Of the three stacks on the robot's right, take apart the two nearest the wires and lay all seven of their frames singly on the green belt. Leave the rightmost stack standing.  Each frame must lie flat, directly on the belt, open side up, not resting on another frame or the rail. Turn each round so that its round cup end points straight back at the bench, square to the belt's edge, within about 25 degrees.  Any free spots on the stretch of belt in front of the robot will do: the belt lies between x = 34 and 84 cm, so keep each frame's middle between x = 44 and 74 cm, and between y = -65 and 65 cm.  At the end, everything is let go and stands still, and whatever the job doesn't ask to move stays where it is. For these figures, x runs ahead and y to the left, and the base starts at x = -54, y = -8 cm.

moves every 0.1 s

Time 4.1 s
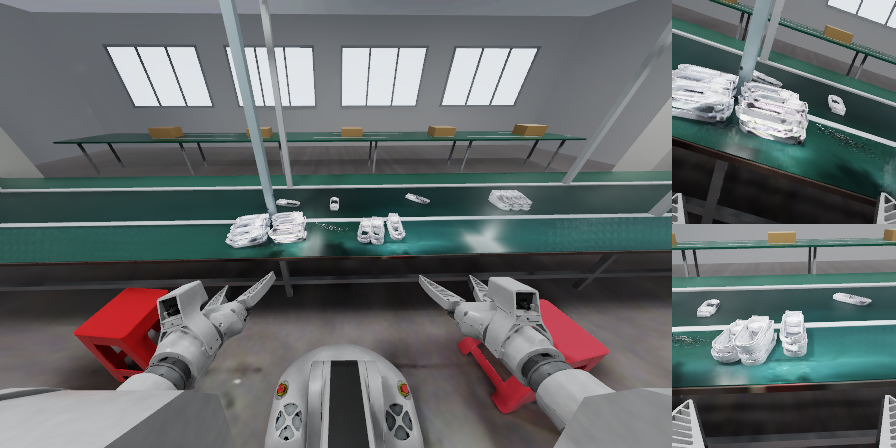C533 R574600336501534594600499499119e550563174 L444602336502535594595470509119e458562172 E500533

B504498505 E502499
B509496506
B514495508
B517493509
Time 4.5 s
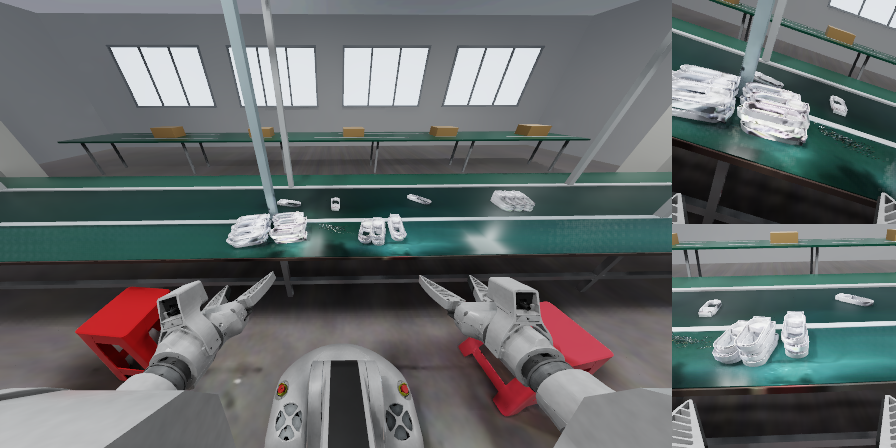C533 R574600337501534594600499499119e551563174 L444602337502535594595470509119e458562173 E500533

B519492509
B520492509
B520492509
B520492509
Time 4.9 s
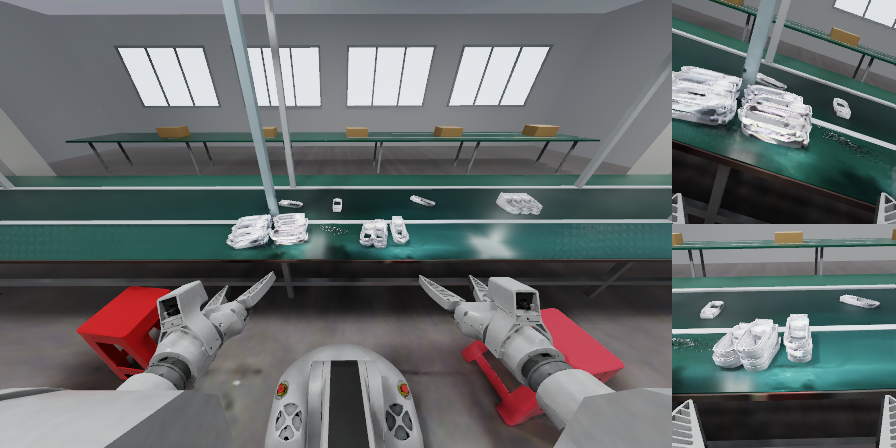C533 R573601337501534594600499499119e549563175 L443602338502535594595470509119e456562174 E500533

B520492509
B520492509
B520492510
B520491510
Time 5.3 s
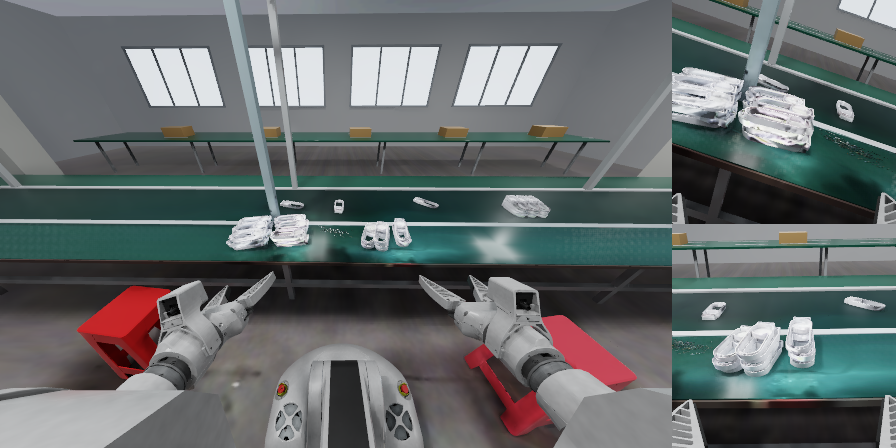C533 R572600339500534594600499500119e551563176 L442602337501535594595470510119e459562173 E500533

B520491509
B520491509
B520491509
B520492509
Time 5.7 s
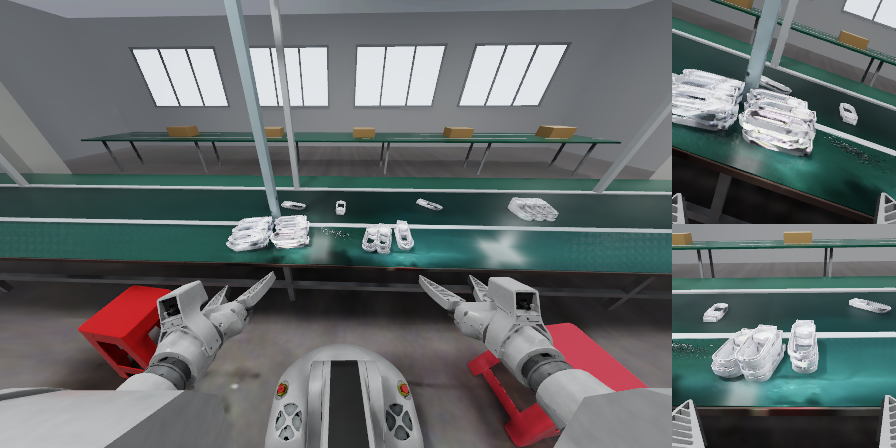C533 R572600338500534594600499501119e551562175 L442602336501535594595470510119e459561172 E500533

B520492509
B520492509
B520492510
B519491510
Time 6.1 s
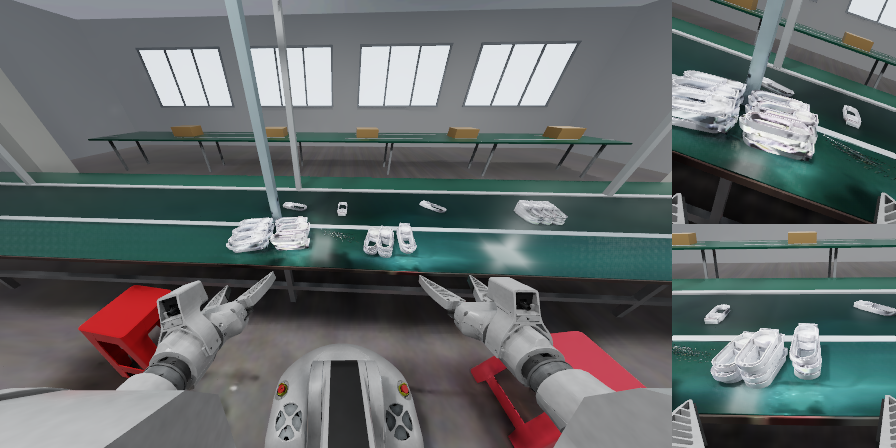C534 R571602333500534594600499500119e549564170 L441603332501535594595470510119e457563168 E500533

B519491510
B519491509
B520492509
B520492509
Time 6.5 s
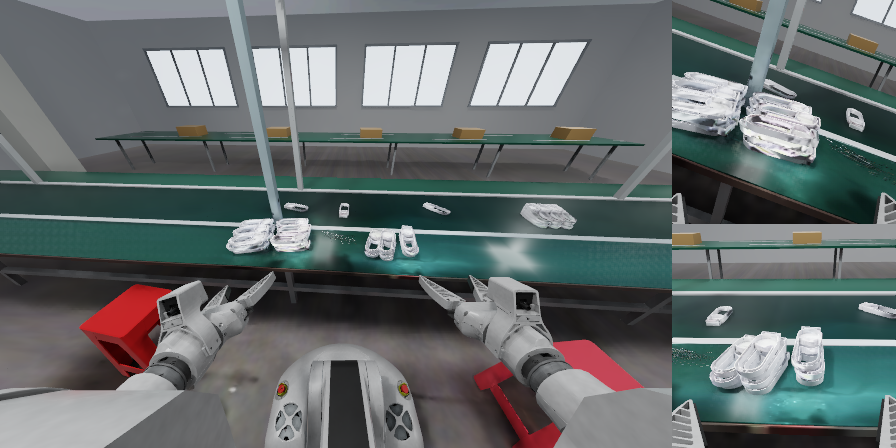C533 R574603335501534594600499499119e551566173 L444605335502535594595470509119e458565171 E500533

B520492509
B520492509
B520491509
B520491509
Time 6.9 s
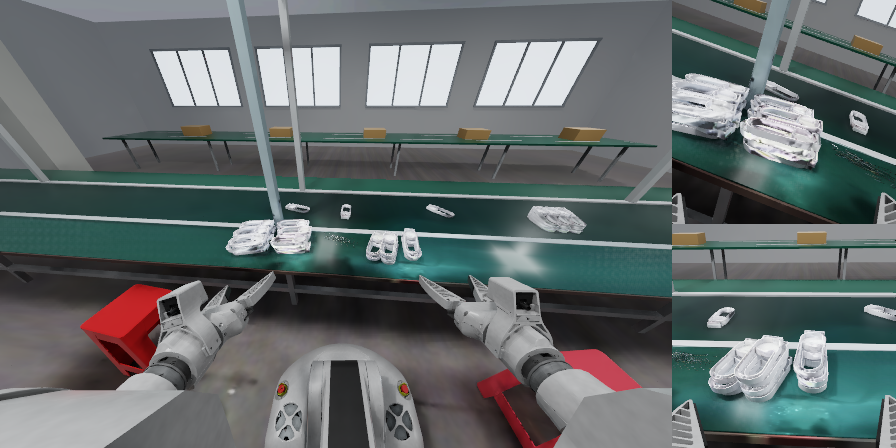C533 R573600336501534594600499499119e550562174 L443602336502535594595470509119e457561172 E500533

B520491510
B520491509
B520492509
B520492509
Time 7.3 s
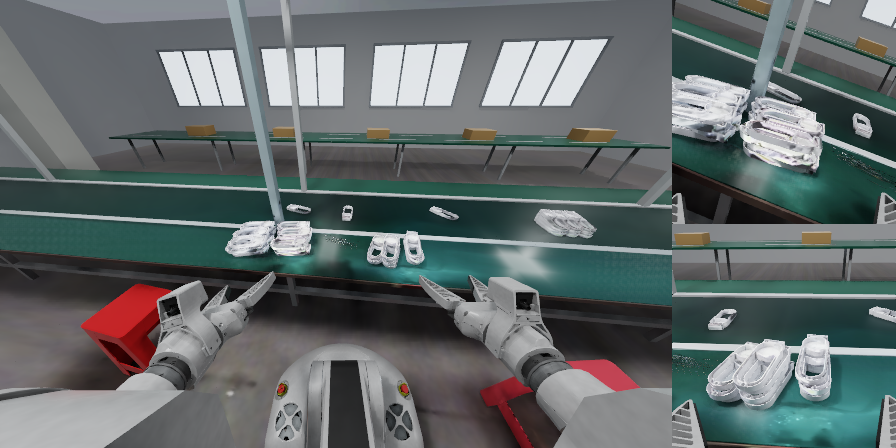C534 R573602337500534594600499500119e551564174 L443604336501535594595470510119e459563172 E500533

B520492509
B520492510
B519491510
B519491510
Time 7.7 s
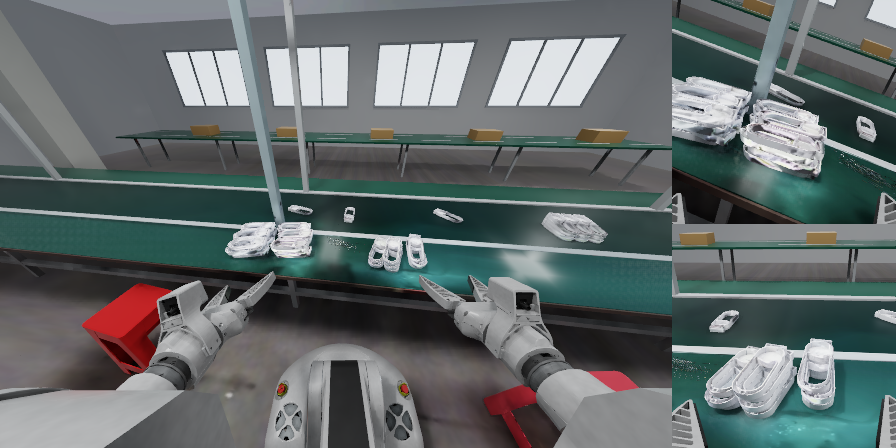C533 R573600335500534594600499500119e551562173 L444601335502535594595470509119e458561171 E500533

B519491509
B520491509
B520491509
B520492509
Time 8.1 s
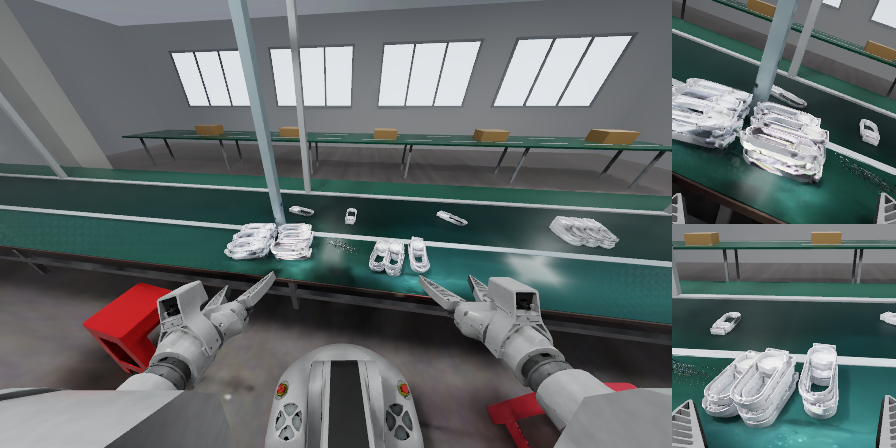C534 R573600337500534594600499500119e551563175 L443602336501535594595470510119e459562172 E500533

B520492509
B520492509
B520491509
B520491509
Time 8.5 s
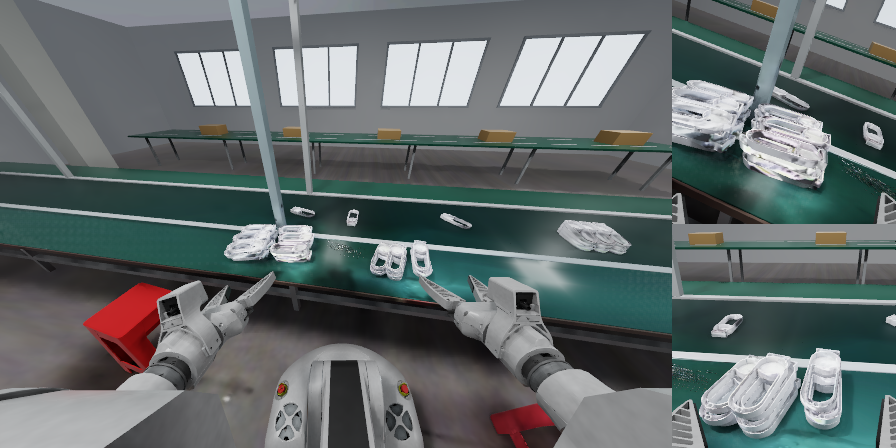C533 R568601340501534594600499499119e545563177 L438602339502535594595470509119e452562175 E500533

B520491510
B520491510
B519492510
B519492509
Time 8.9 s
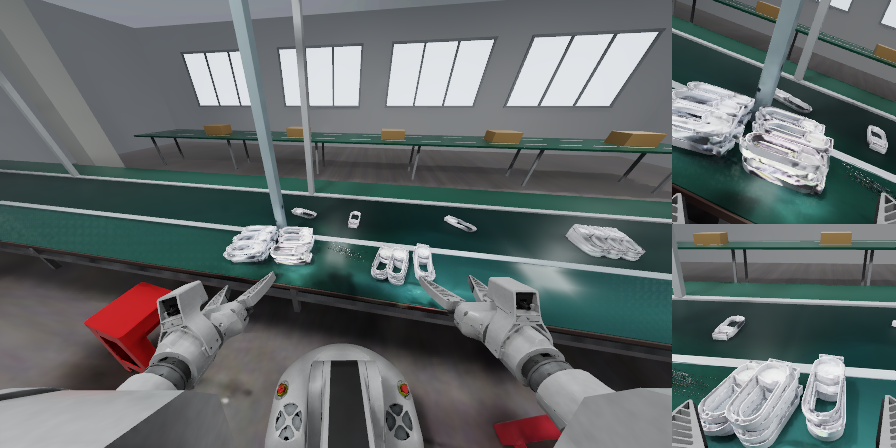C533 R571599335501534594600499499119e547561173 L441601335502535594595470509119e455560171 E500533

B519492509
B519491509
B520491509
B520491509
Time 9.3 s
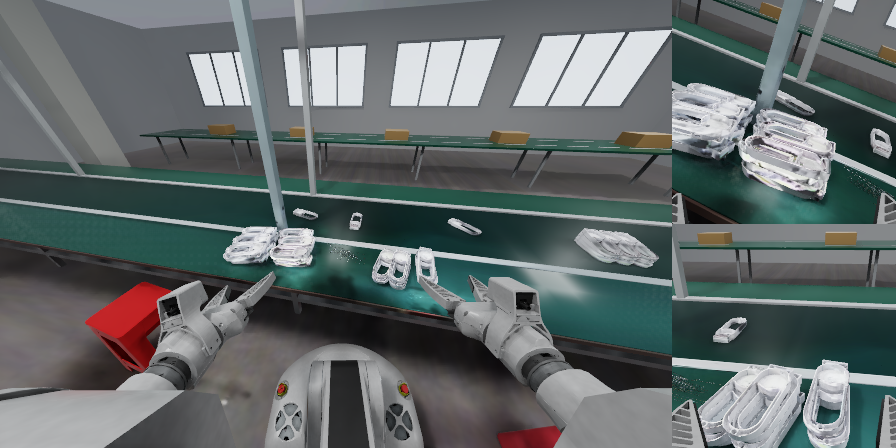C534 R576598341499534594600499502119e556561178 L446600338500535594595470511119e464560174 E500533

B520491509
B520491509
B520492510
B520492510
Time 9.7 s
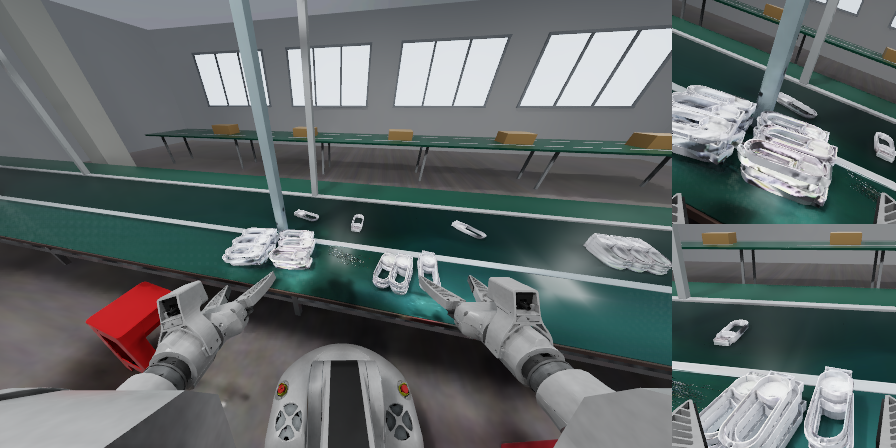C533 R574600337501534594600499500119e551563174 L444602336502535594595470509119e459562172 E500533

B520492509
B519491509
B519491509
B519491509
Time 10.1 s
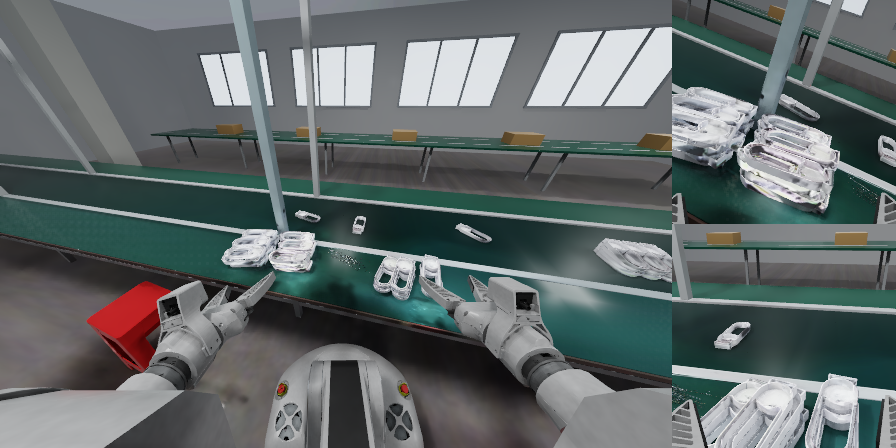C534 R572602337500534594600499500119e550565175 L442604336502535594595470510119e457564172 E500533

B520491510
B520491509
B520491509
B520492509
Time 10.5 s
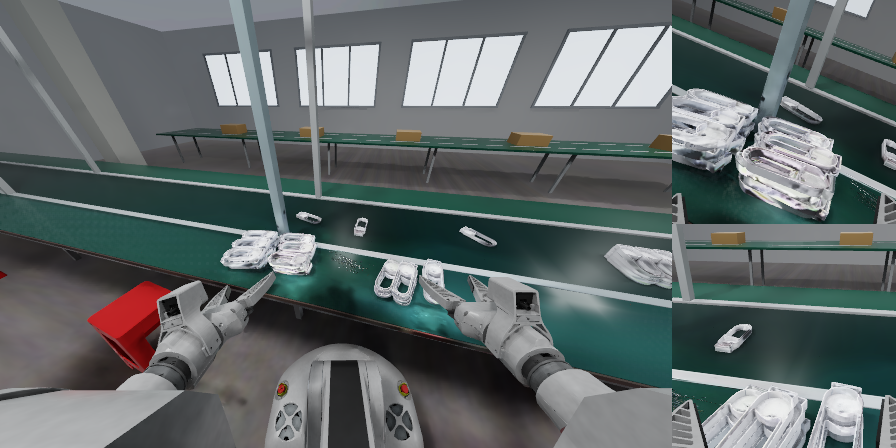C533 R574600338500534594600499501119e553563175 L444602336501535594595470510119e460562172 E500533

B519492509
B519492509
B519491510
B519491510
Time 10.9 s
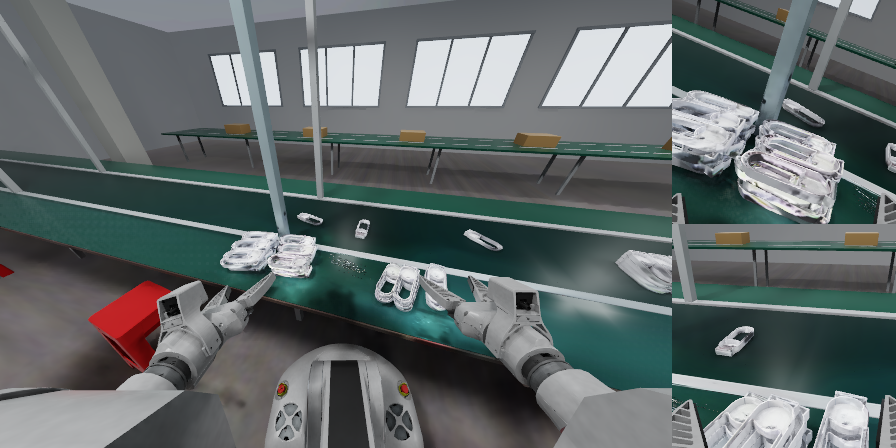C533 R574599339501534594600499499119e550561176 L444601339502535594595470509119e458560175 E500533

B520491509
B520491509
B520491509
B520491509
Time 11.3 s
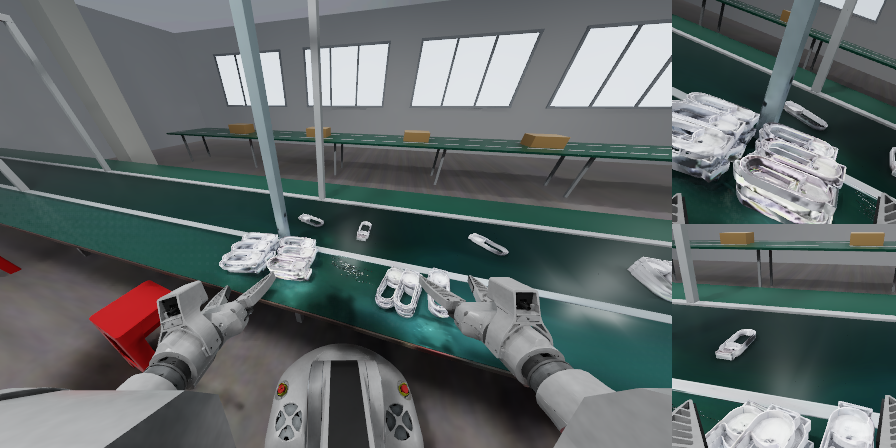C534 R572602337502534594600499498119e547565174 L442604338503535594595470508119e455564173 E500533

B519491509
B519492509
B519492509
B519492510
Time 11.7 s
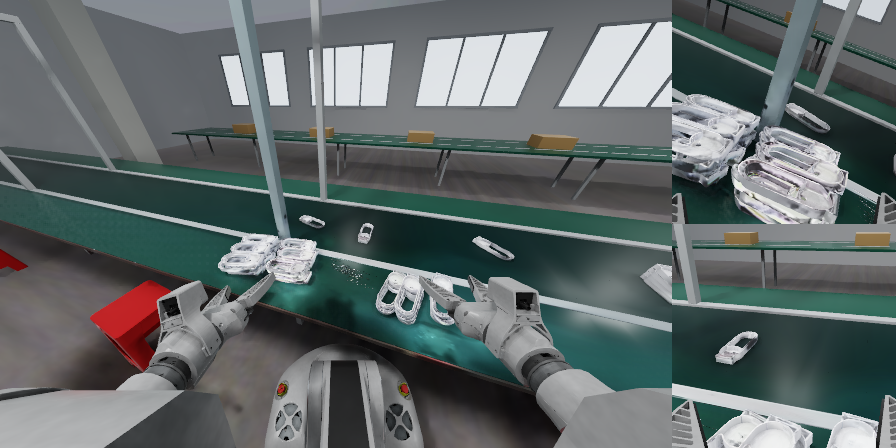C533 R573599337501534594600499499119e550561174 L443600337502535594595470509119e458560172 E500533

B520492509
B520491509
B520491509
B520491509
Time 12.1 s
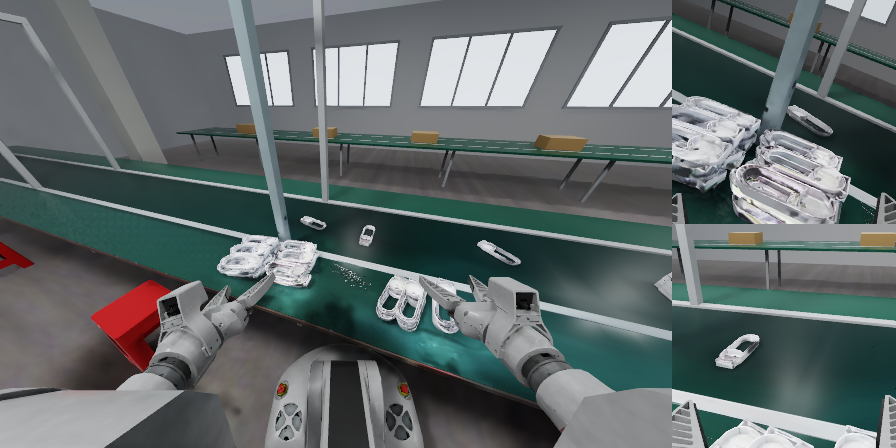C533 R573600336500534594600499500119e551562174 L443602335501535594595470510119e458561171 E500533

B519491510
B519491510
B519491510
B519491509
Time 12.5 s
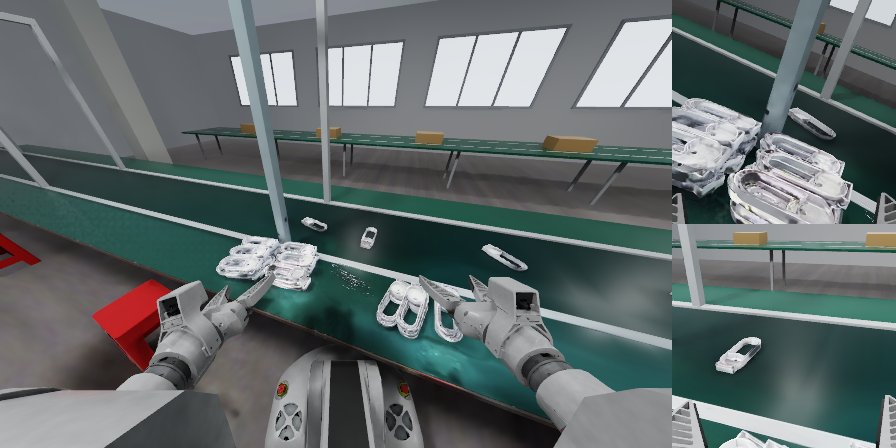C533 R574600338502534594600499498119e549563175 L444602339503535594595470508119e456562175 E500533

B520491509
B520492509
B520492509
B519492509
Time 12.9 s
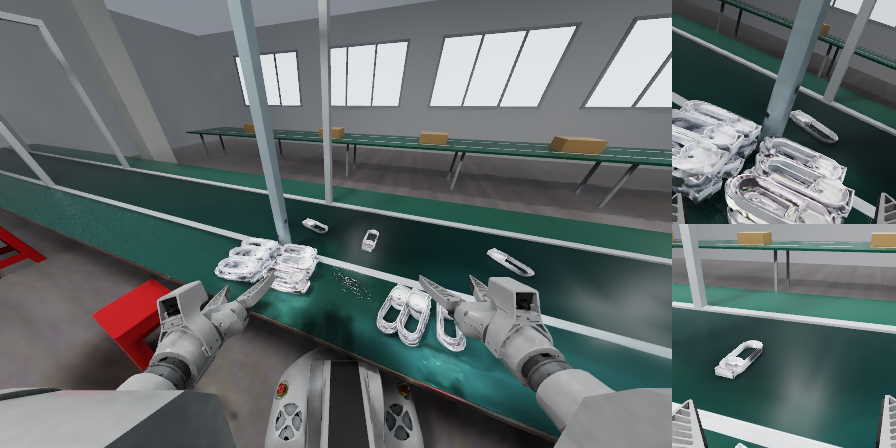C533 R573600338500534594600499500119e551563176 L443602337501535594595470510119e458562173 E500533

B519492509
B519492509
B520492510
B520492509
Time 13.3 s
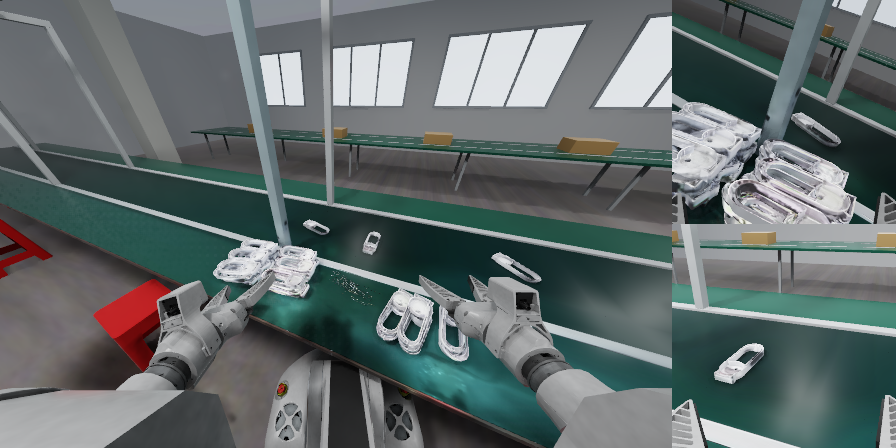C533 R574601339501534594600499499119e551564176 L444603339502535594595470509119e459563174 E500533

B520492510
B520492509
B520493509
B515494507
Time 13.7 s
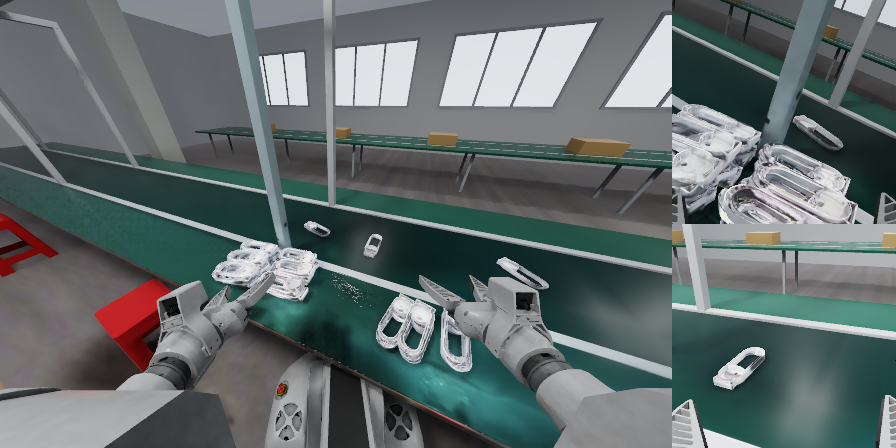C533 R567603338501534594600499499119e544566175 L437605337502535594595470509119e451565173 E500533

B511496504
B507498502
hold
hold
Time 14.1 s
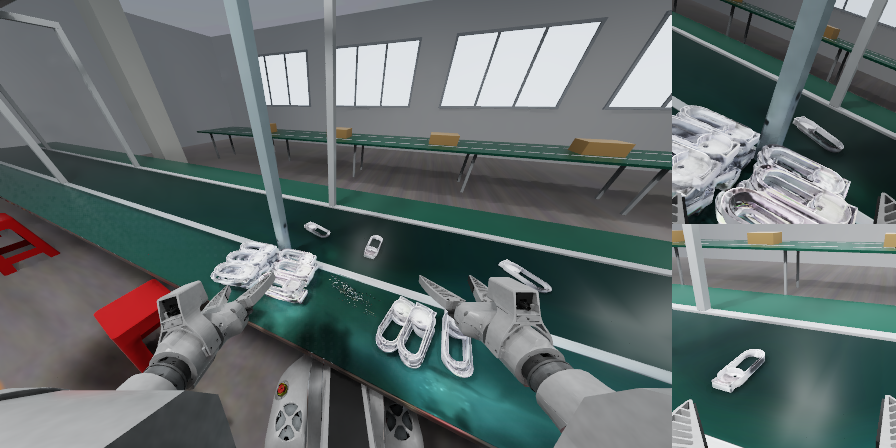C533 R573599337500534594600499500119e553562174 L443601336501535594595470510119e459560172 E500533

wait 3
R499500500498497498500
R499501500496493495500
R496500500494489493488
R494500500493487492488
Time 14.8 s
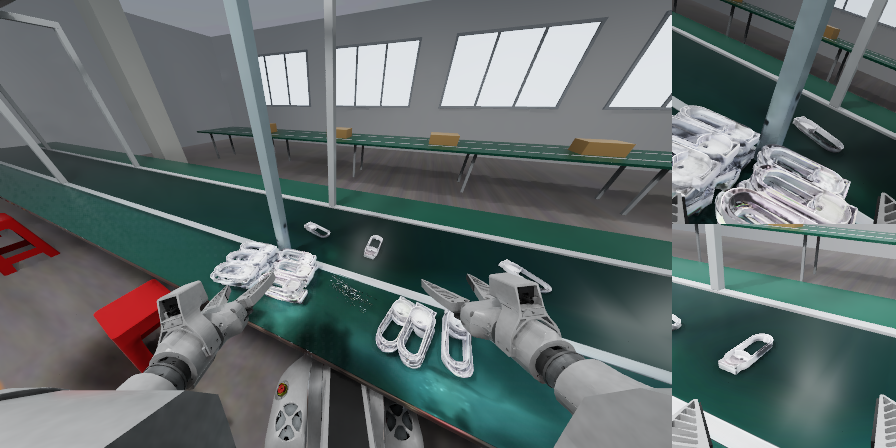C533 R573601334494541591599491510109e557568175 L442601335502535594595470509119e456561171 E500533

R492500500493485491486
R492500501492485491492e552531526
R491501501492485490487e558530534
R490501501493485490491
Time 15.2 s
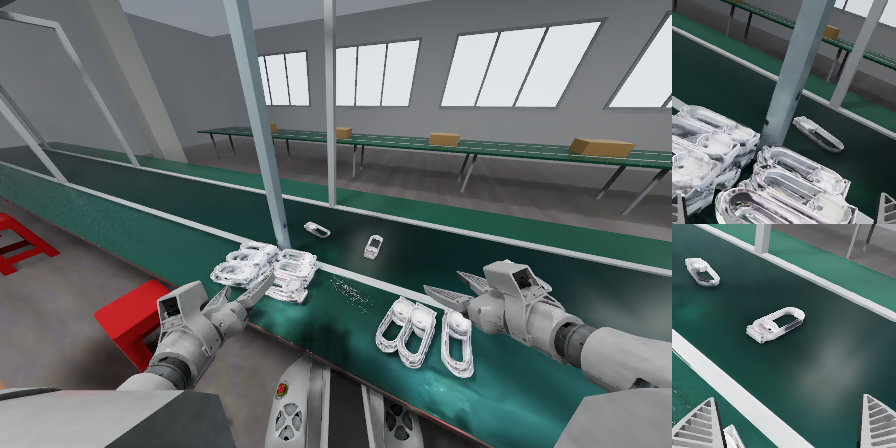C533 R571602333484552584594482529093e574578184 L442601335502535594595470509119e456561171 E500533

R491501501493485490487
R492502500492485490491
R492503500492485490487
R494504501492485490492e561489548
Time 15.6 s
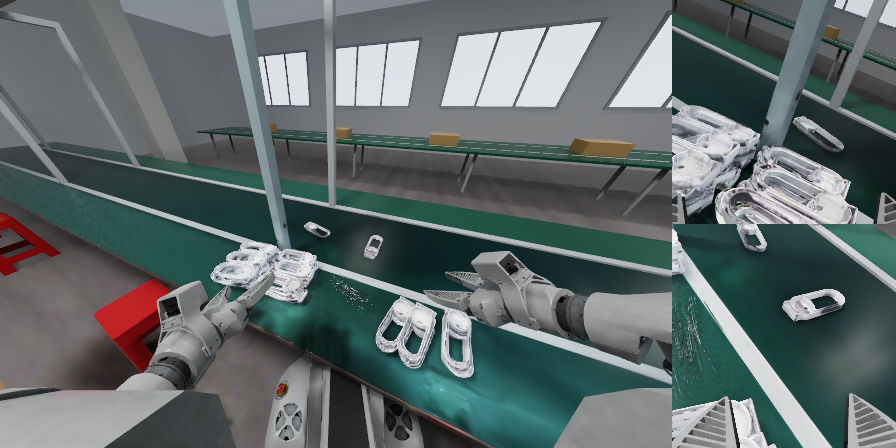C533 R568604333475564573583475550075e597583201 L442601335502535594595470509119e456561171 E500533

R494505501492485489487e558479546
R496506500492485489491
R495507499492485489487
R495508499492485489492
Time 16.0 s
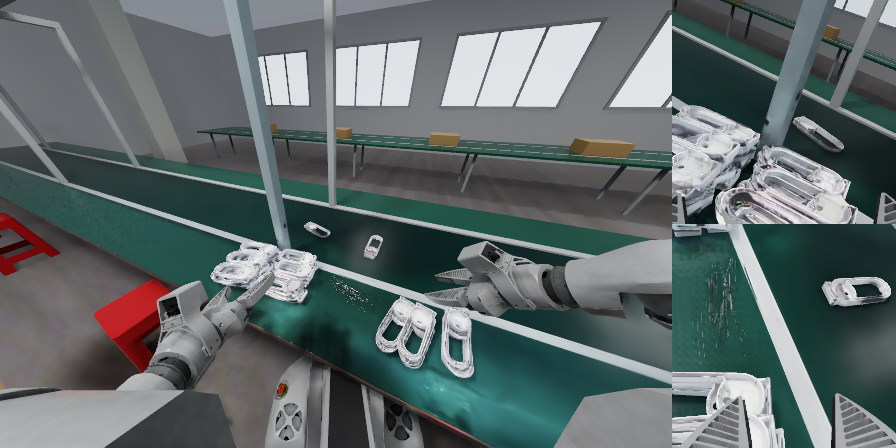C533 R566607332472577557564471571055e619572221 L442601335502535594595470509119e456561171 E500533

R494509498492485489487
R495509498492485489491e530455539
R494509498491485490487e525452539
R496510499492485489492
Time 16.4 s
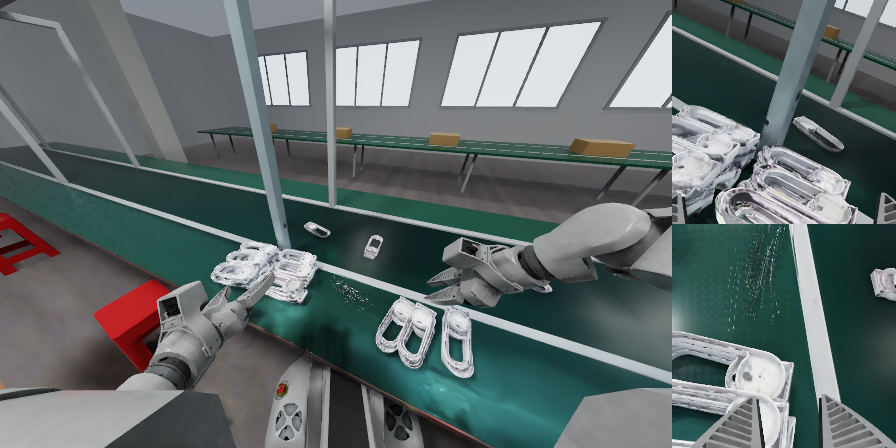C533 R564611331473587541544473586037e630557237 L442601335502535594595470509119e456561171 E500533

R495511498492484489495
R494511498491484490500
R495510499491485490500
R495509499492485489500
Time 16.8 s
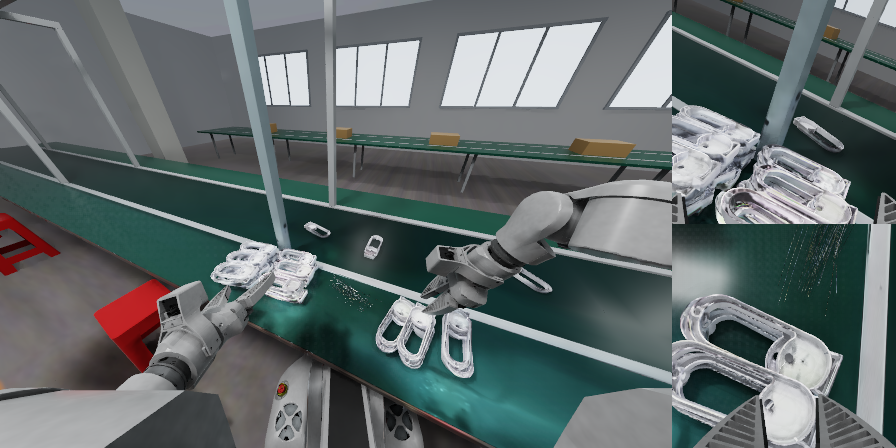C533 R561619326478595522523483596035e633545251 L442601335502535594595470509119e456561171 E500533

R498498512496484488500e494510557
R498494516496482487500e490514561
R496491515496484489500e490509555
R494489516496482488500e489498559
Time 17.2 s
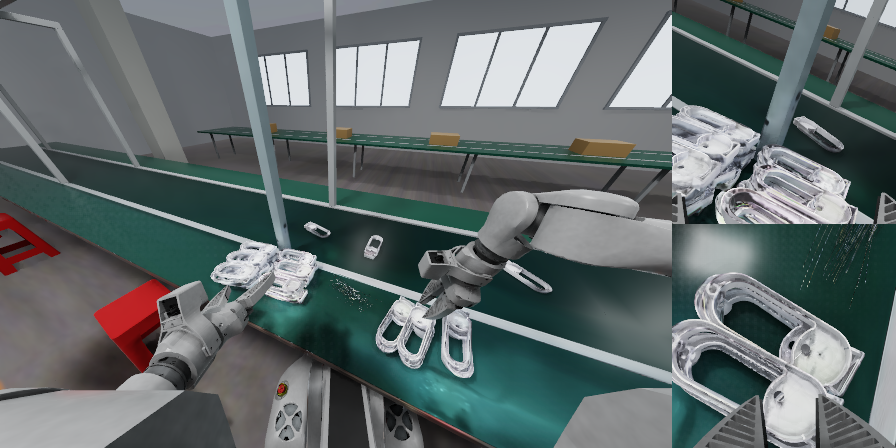C533 R562622326482597515513488598035e632548259 L442601335502535594595470509119e456561171 E500533

R494488516496482488500e490483560
R495488515496481487500e489471559
R498486515498484488500e491469549
R502486515497483487500e490460550
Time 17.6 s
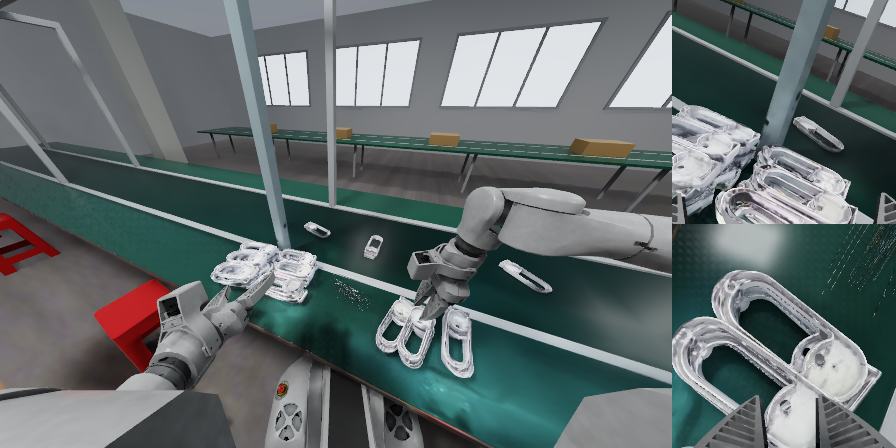C533 R558624325488599505499495600035e629546272 L442601335502535594595470509119e456561171 E500533

R503487516497482486500e488454551
R505488516497483487500e487454547
R507486518501471490500e495454527
R506485520504460494500e502458506
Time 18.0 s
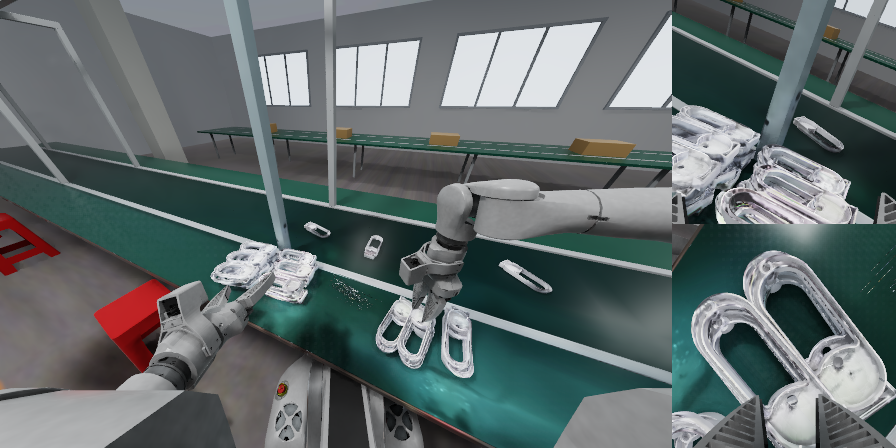C533 R559625325498600496477503597035e627537283 L442601335502535594595470509119e456561171 E500533

R502485519505452499500
R500489513503450501500
R501494506501448500500
R502496504501446500500
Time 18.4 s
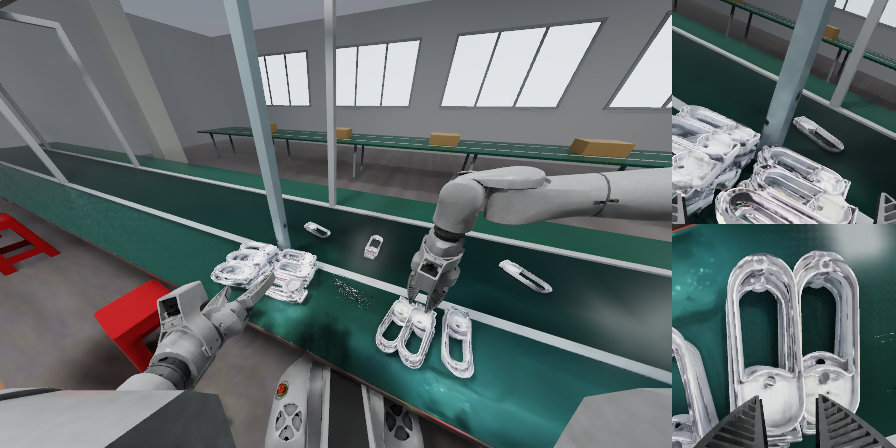C533 R559622329499600499418500558035e628528281 L442601335502535594595470509119e456561171 E500533

R502497502501444500500
R503500500500442500500e494487513
R502500500500441500500e491485520
R503498500501441499500
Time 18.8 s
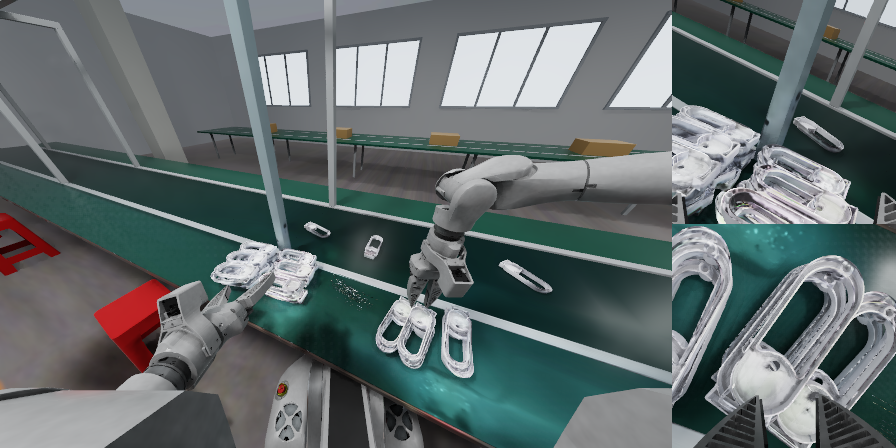C533 R559622330499600500400499500035e627525284 L442601335502535594595470509119e456561171 E500533

R503499498500442499500
R502499497499445499500
R503502495498455498500
R503504493498464498500
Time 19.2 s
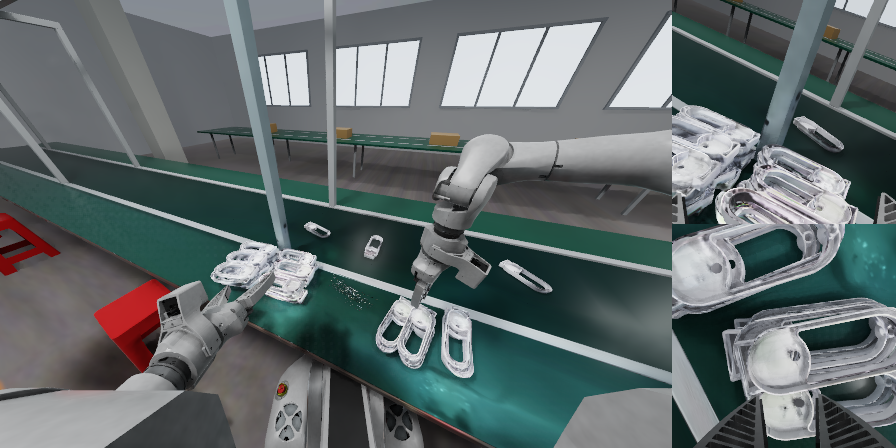C533 R559621331499600501432501427035e621524294 L442601335502535594595470509119e456561171 E500533

R502505492498481499500
R501501493499495499500
hold
hold
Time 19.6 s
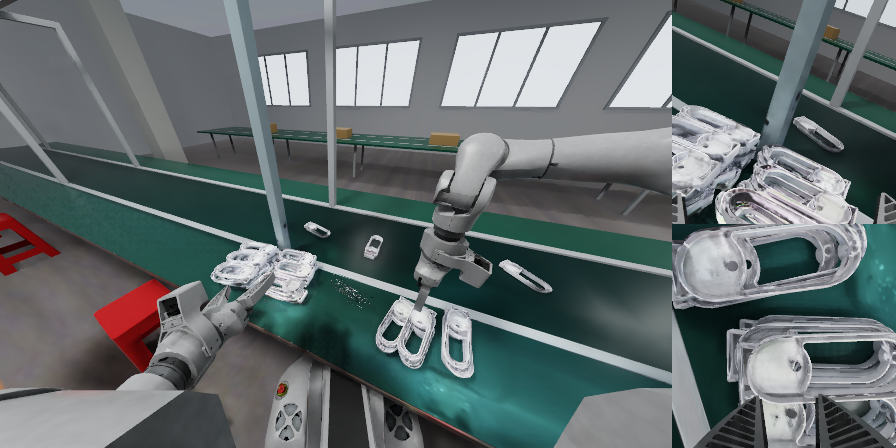C533 R560621330501600501440501420035e620524295 L442601335502535594595470509119e456561171 E500533

hold
hold
R500506493499500501500
R501513488
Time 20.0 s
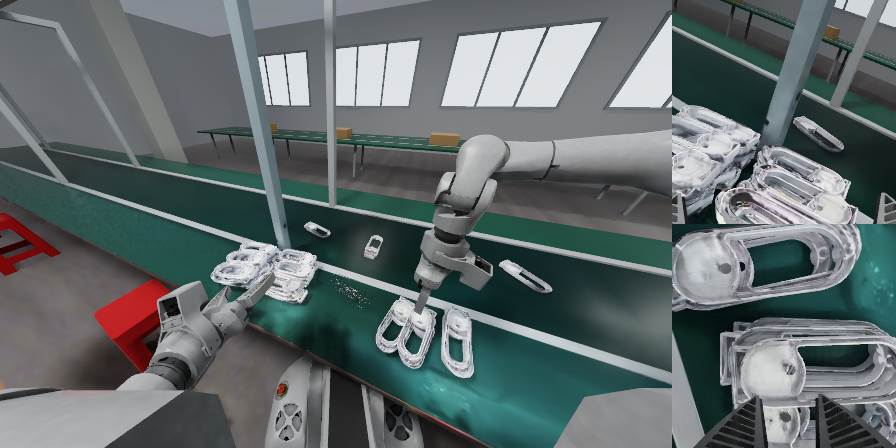C533 R559623328500600499440499420035e620525295 L442601335502535594595470509119e456561171 E500533

R502517489
R502518490e504501494
R503520492e503500496
R500516498
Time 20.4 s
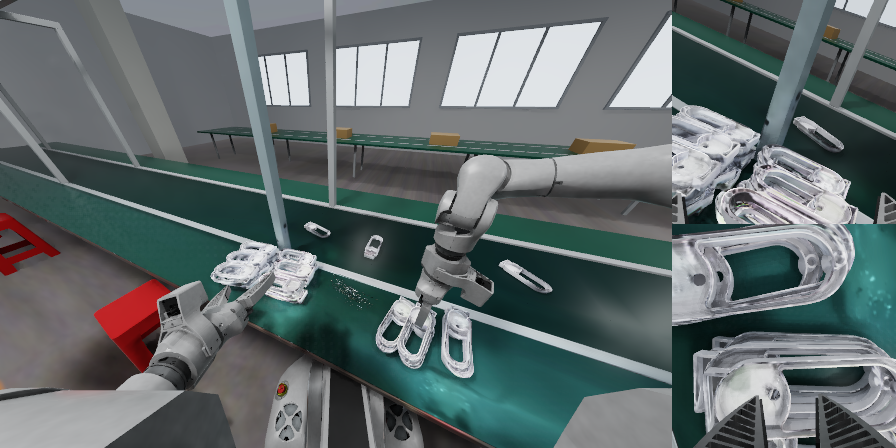C533 R560630324500600499440499420035e622527292 L442601335502535594595470509119e456561171 E500533

R500517499
R501518497
R501514498499499500486
R500510499500499500486e499494502
